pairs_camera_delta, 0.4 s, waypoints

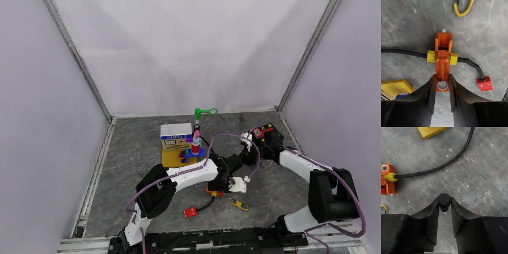R 246 158 902, -77 12 63, 39 -69 61, 20. L 110 284 844, 18 60 78, -18 80 -58, 24. Camera 893, -2 -66 -76

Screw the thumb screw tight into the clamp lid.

R: position x=+0 y=+0 z=+0 grip=-20 | L: position x=+2 y=+0 z=-1 rotation rx=-0.1 ry=+0.3 rz=+0.2 grip=-24
